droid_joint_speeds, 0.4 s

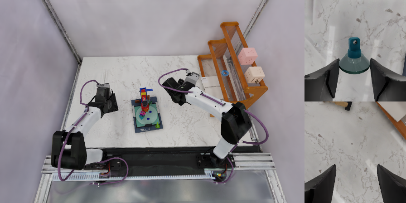R joints 39 98 77 -53 53 66, 342 -165 147, 65 -48 -59, -58 -82 3, 63. L joints -7 74 42 -21 -7 -16, 301 276 69, 58 4 -81, 18 -98 8, 47. Camera -167 28 953, 50 0 -87, -1 -100 -1

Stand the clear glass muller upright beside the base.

[-0.32, 0.25, 0.41, -0.28, 0.15, 0.20, 0.26, -0.32, -0.10, -0.35, 0.53, -0.54, -0.18, 0.98]
